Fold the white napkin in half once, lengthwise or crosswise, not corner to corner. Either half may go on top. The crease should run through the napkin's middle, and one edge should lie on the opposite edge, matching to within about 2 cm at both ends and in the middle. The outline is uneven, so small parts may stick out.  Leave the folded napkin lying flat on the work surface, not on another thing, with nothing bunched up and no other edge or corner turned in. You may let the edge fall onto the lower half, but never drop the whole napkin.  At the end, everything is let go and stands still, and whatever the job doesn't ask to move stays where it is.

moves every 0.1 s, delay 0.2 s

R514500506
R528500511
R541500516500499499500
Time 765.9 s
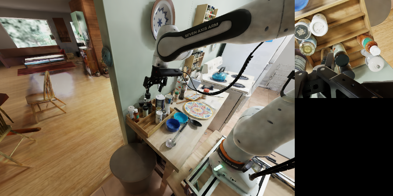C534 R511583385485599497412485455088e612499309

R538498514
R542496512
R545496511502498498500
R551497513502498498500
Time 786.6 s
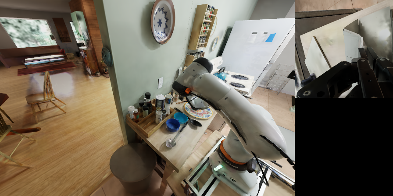C534 R669649453572561534446580473008e557550371

R489495499504501497492
R493493500504501497492
R494493500503501497516
R495493499503501497516
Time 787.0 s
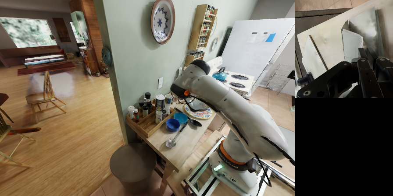C534 R665650452572560535446580473008e555552370

R494494499503501497516
R493494499503501497507
R493494499503501497500
R495493500503502497500
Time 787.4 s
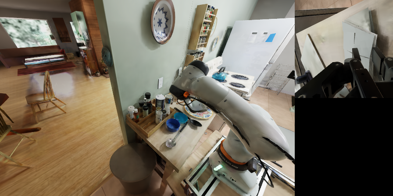C534 R664651451572560535446580473024e553553368

R498492501503502497500
R501492501503502497500
R502492502502502498500
R502491502502502498500
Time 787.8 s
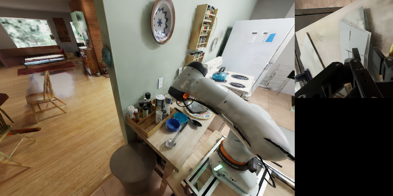C534 R662651451572559536447581473024e551554367

R502491503502502498500
R501492503502502498500
R501494503
R500496503
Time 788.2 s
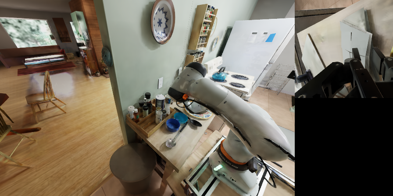C534 R662650450573558535447581475024e551555366

R501498503
R501500502
hold
hold
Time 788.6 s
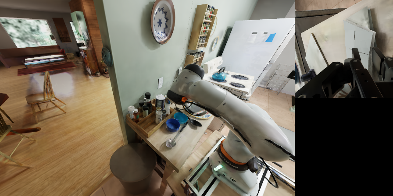C534 R662649451574557535449582476024e549556365

R496484499496500508500
R492467497493500515500
R490453496489499522500
R486447493487498529500
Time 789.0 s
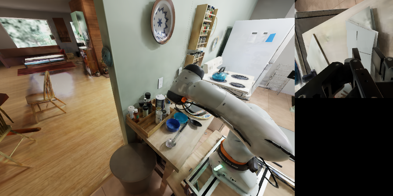C534 R663646452574558534448582476024e551551363

R486448490486497533500
R487452489485497535500
R486473491489496528500
R485490495493495519500
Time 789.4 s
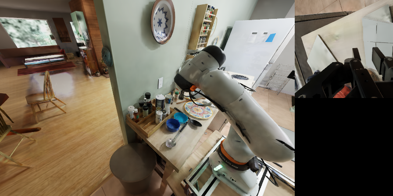C534 R664626452561575524431566470024e560531357

R486504497496494511500
R487508497497495505500
R491507497498496503500
R492506497498496502500
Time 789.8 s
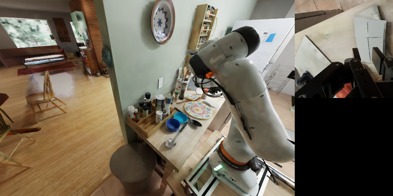C534 R662622451549584522422554467024e570519352

R495505498499497502500
R497503498500498502500
hold
hold
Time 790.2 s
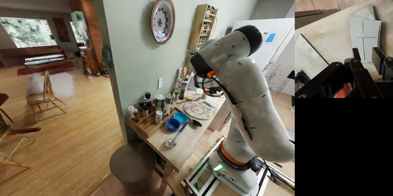C534 R660624450548585521423552464024e571518351

R501499502
R502498502
R503498501
R503499501
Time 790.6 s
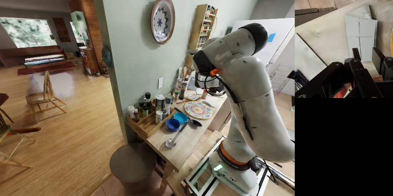C534 R659624450546586522422551463024e573516351

R503499500
R502499500
R502499500
R502499500
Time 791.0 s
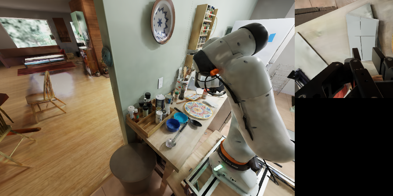C534 R660624450546586523422552464024e573516351

R502499500
R502499500
R502499500
R502499500
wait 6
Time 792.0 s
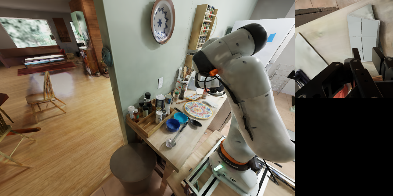C534 R660623450547585523423552464024e572516351

done
